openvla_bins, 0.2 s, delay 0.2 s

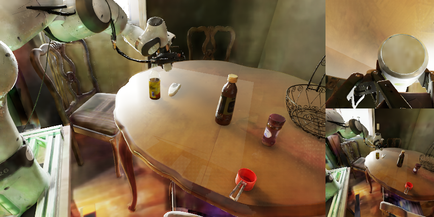R 26 -264 1150, 17 37 91, -98 19 11, 53. Camera 483, 1 -84 -55

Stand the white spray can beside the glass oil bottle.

148 127 117 137 127 134 49
